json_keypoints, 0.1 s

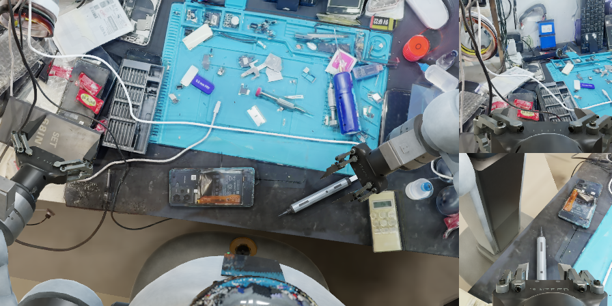R 261 -149 55, -33 48 -81, 82 57 0, 46. L 300 327 143, 78 -22 -58, -28 -96 -1, 103. Camera 125 26 1203, 15 2 -99, 13 -99 0
{"right": {"points": [301.6, -206.9, 151.9, 234.0, -167.6, 55.0, 288.9, -130.0, 54.8]}, "left": {"points": [206.5, 353.9, 212.5, 283.0, 268.3, 141.6, 317.8, 386.4, 143.5]}}

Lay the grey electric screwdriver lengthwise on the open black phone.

{"right": {"points": [300.2, -206.0, 150.0, 233.1, -165.9, 53.4, 286.7, -129.3, 53.1]}}
